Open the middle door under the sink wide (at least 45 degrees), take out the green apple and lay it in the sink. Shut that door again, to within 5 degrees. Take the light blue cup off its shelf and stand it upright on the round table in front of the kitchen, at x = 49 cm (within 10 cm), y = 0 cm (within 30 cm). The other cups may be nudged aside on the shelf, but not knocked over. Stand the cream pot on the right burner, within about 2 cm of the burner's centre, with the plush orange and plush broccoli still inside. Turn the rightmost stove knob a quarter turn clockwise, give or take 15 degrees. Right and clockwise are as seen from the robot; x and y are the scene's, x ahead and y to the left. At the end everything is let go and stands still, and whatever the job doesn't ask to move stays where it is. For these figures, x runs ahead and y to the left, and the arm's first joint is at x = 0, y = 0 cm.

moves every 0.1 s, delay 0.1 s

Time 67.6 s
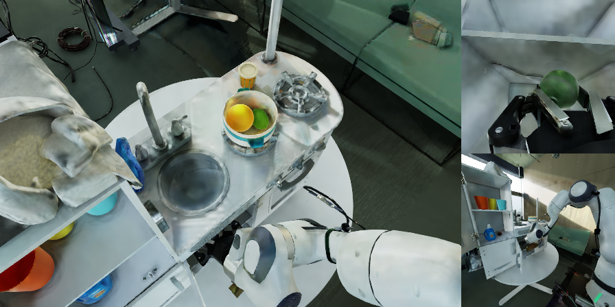C563 R480735318444555562427503431062e588618252

R498502500
R498502500
R498502500
R498502500
R498502500
R498502500
R498502500
R498502501
R498502501
R498501501
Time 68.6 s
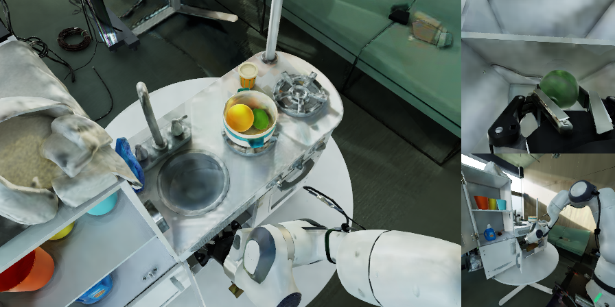C563 R480735318444556561427502431062e588618252

R498501501
R498500501
hold
hold
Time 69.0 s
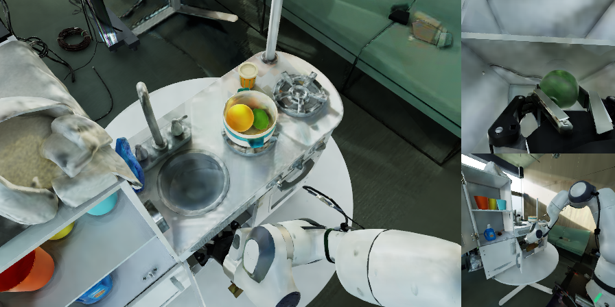C563 R480735318444556561427502431062e588619253

hold
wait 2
R509495490500503497490
R518491481499506494490
R526485472499508491490
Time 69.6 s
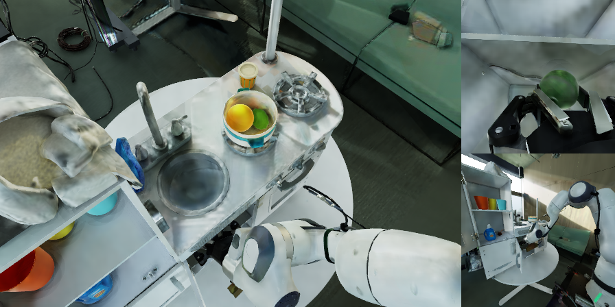C563 R480736317445557561426501433062e588618252

R534479466500509490490
R540473466501510489490
R546471468502511489490
R553461470503512489490
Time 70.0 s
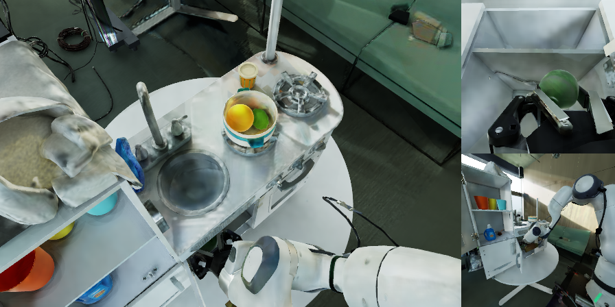C563 R483733308454564561422503438062e590613245

R559453472504513489490
R559439478505511490490
R549450487506508493490
R547444491506507494490
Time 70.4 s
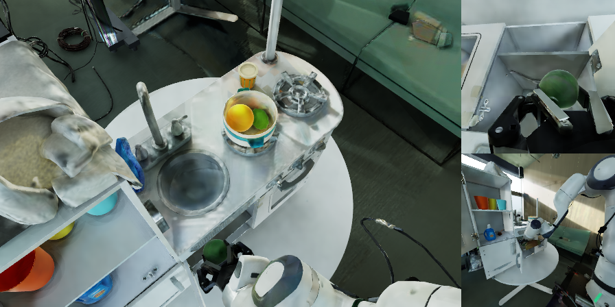C563 R492721299465569563417508445062e597605232

R540440495505506495490
R534431498504505495490
R528423500504503496490
R525420501504502497490
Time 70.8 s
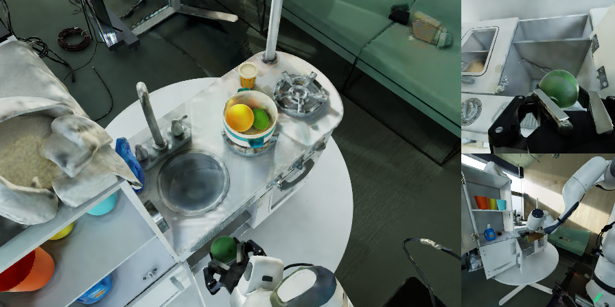C563 R497704297468568566415510448062e607600219

R524422501503502497490
R523425502502502496490
R515436510498500495490
R504444519494499494490
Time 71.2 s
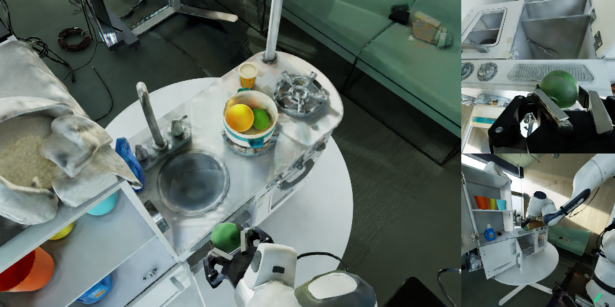C563 R498679298467567567415510448062e616598209

R495466528491498493490
R487485533489497492490
R480502534487496492490
R475512535485496491490
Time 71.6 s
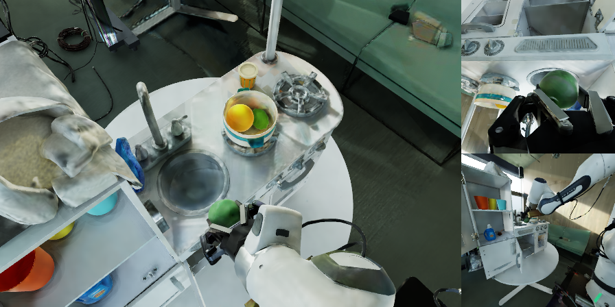C563 R496664306466571561417508445062e618598210

R472515535485496491490
R470514535485495491490
R469513533485495492490
R470512533485495492490
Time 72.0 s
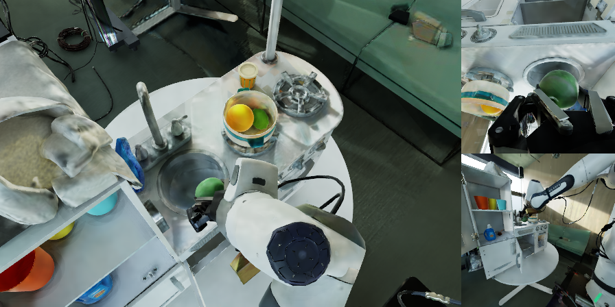C563 R489665317466580550420503440062e608600221

R471517531485495492490
R472523529486495492490
R479534522488495493490
R485543515491496494490
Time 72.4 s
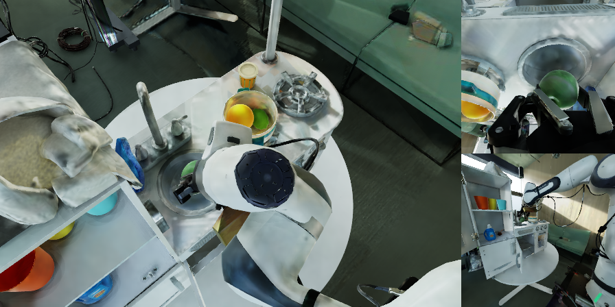C563 R481668327467586539422499437062e598604231

R493549506493498495490
R498551499495499496490
R500543496496499497490
R502537495497499498490
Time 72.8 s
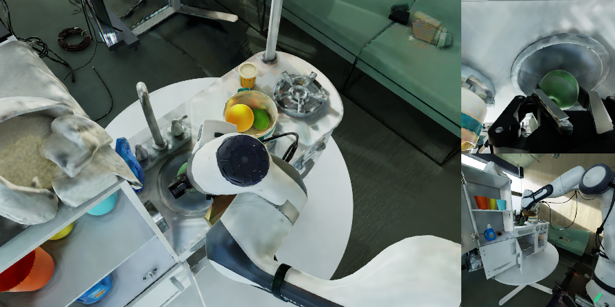C563 R478681331469589534424498436062e592609238

R505528494
R506521494
R508514494
R508510494
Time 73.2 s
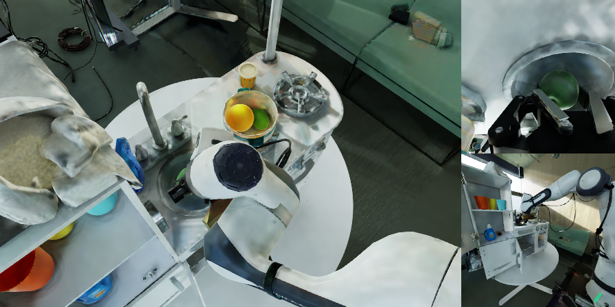C563 R476688331469589533424497435062e590610240

R508508494499500498516
R508508494499500498516
R509508494498500498516
R508507494499500498510
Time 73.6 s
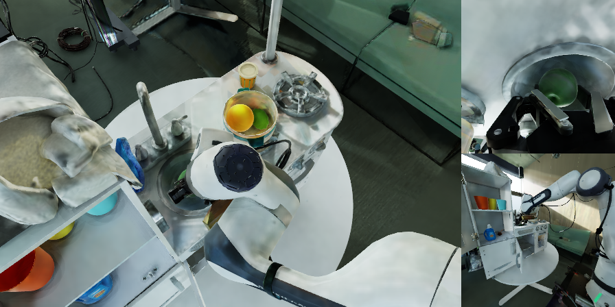C563 R477689331469589533424497435072e590610240

R506504495
R504501495
R503498496
R502497497
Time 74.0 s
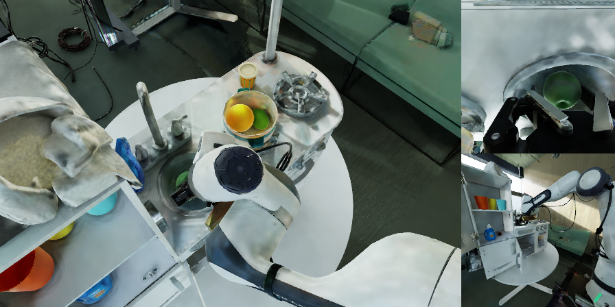C563 R478691330470590532424498435078e590610239

R501497498
hold
hold
hold
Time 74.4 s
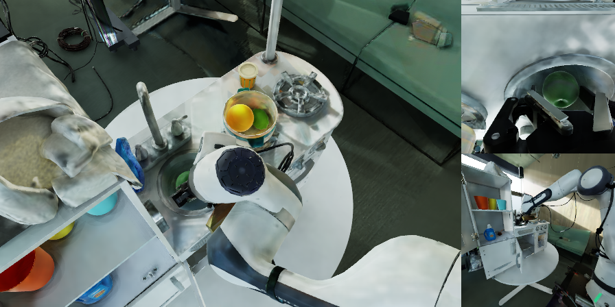C563 R478689330470590532424498435078e591609238

R501487499
R503471497
R504457496
R505448495
R504461496
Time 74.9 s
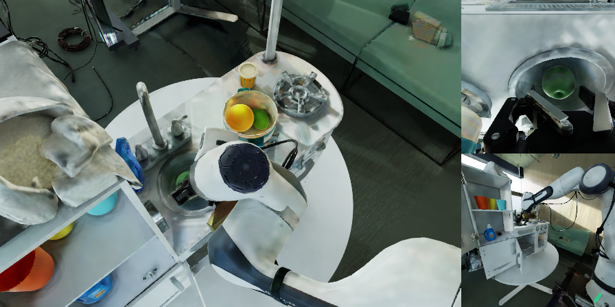C563 R479683329469589533424497435078e592608237

R501477497
R499493499
R498501501
R497503502
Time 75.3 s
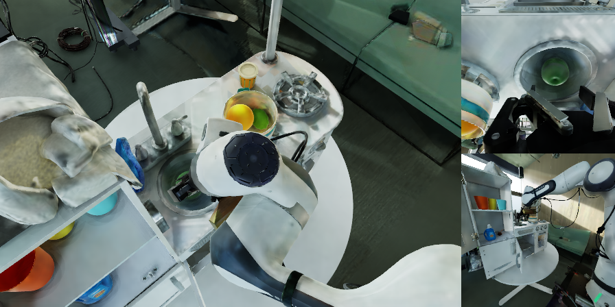C563 R480674328469589533424497435078e595606234

R497502502
R496501502
R495501503
R495500502
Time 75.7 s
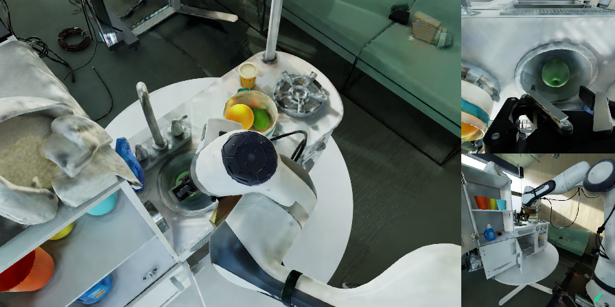C563 R481675328470590532424498435078e594607235

R496500502
R498500501
hold
hold
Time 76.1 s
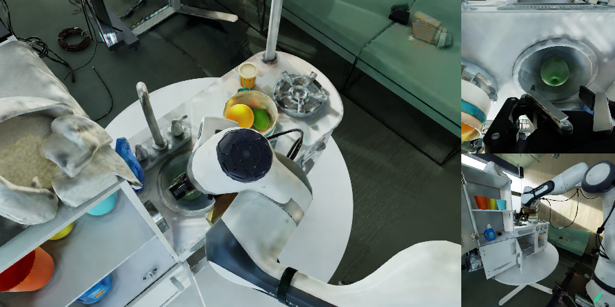C563 R479675328470590532424498435078e593607236

R502499500
R502500500
R502500500
R502500500
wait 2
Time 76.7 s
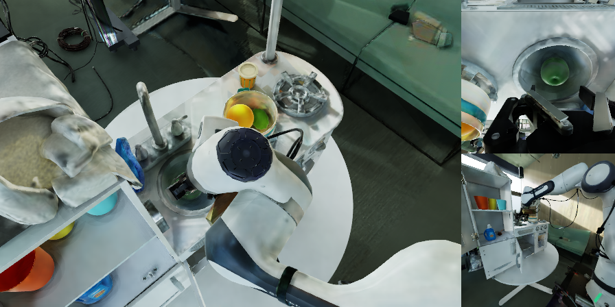C563 R479675328470590532424498435078e593607236

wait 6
R508501486497500500479
R515502472495501499479
R520502461493501499481
R524501454492502499470
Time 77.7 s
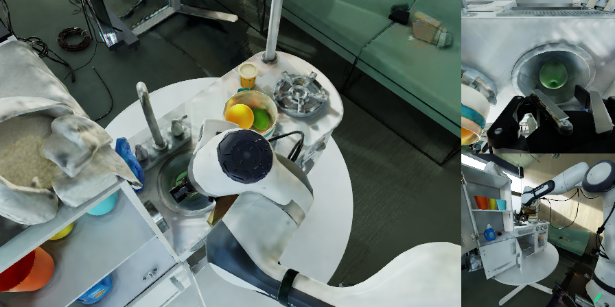C563 R480676325471591529424497435061e594607235

R527500450491503499479
R527500452491503499480
R526502451492504499471
R525503450492505498480
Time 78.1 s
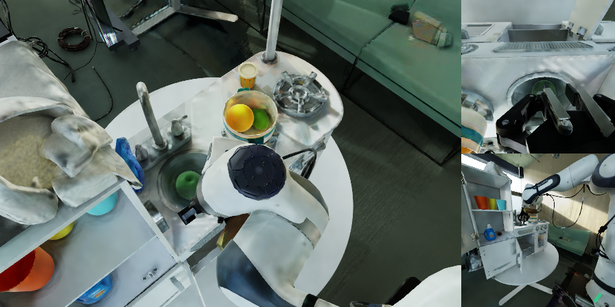C563 R486676311473594521424492436035e600603228

R523505451492505498481
R518507450494506498478
R513509450496506498487
R509511451497506498489
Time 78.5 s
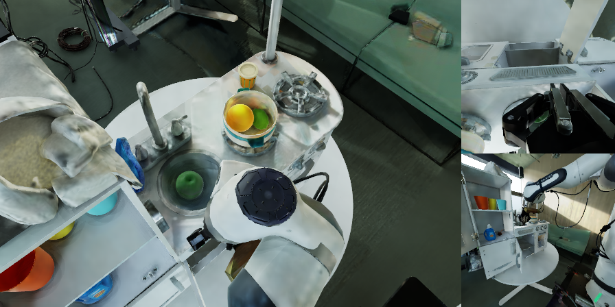C563 R491678297477596516422491438004e605600222

R504513453499506497500
R500514456501507496500
R495516459504507495500
R491518461506507495500
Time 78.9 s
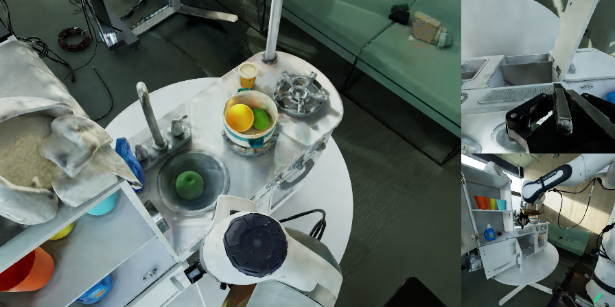C563 R490682284480597515420493440003e607599219

R488519463507507495490
R485520464507507495497
R482521466506507495497
R480522467506507495500
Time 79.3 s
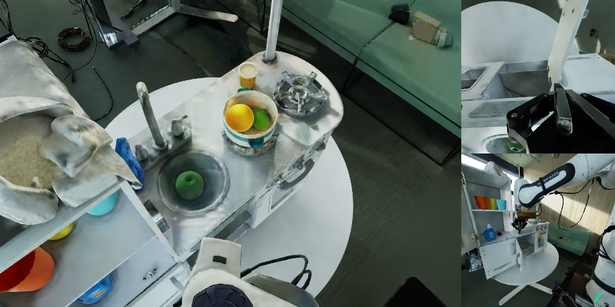C563 R487688272487597522418502443000e605600217

R479522467506507495500
R476521467506507495500
R476524471506507496500
R477529475505506497500
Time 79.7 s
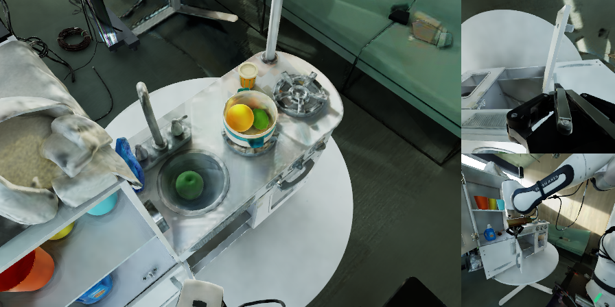C563 R483694261494596528416511447000e600601218

R481537486503505498500
R485543495502504499500
R495539504502504501500
R502534509502504504500
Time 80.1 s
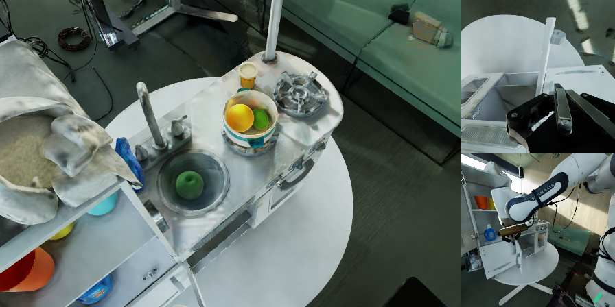C563 R481705256500595532415516450000e594603220

R515521513503503506500
R527510517504503507500
R535500521506504508500
R541494523507504508500
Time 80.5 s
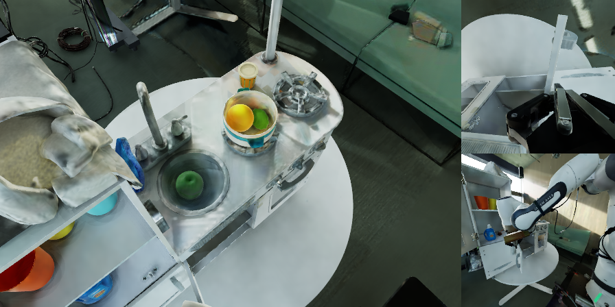C563 R485713259499594533414516452000e594603221

R543492526508504509500
R542493528509504510500
R538495531509504511500
R535496533509504511500
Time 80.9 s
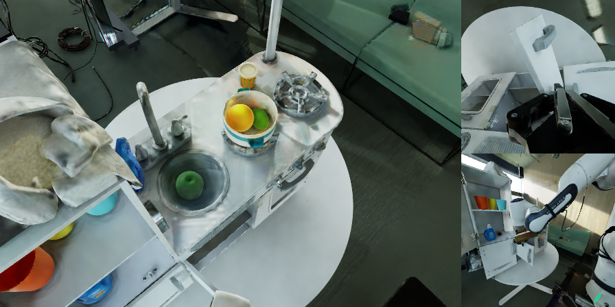C563 R496712267496591540412516456000e603600217

R530496536508504510500
R526496537508504510500
R519496539508504510500
R515497540507504510500
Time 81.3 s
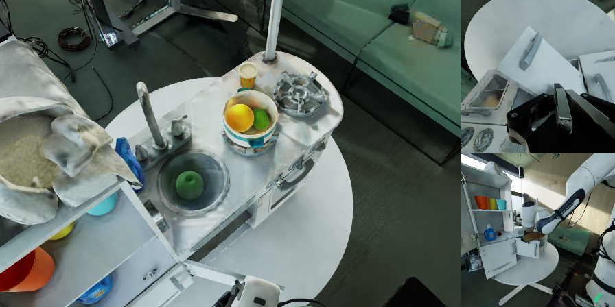C563 R506712279493587549409515461000e609599214

R509497541507503510500
R505497542506503510500
R499497543506503510500
R494499543505503509500
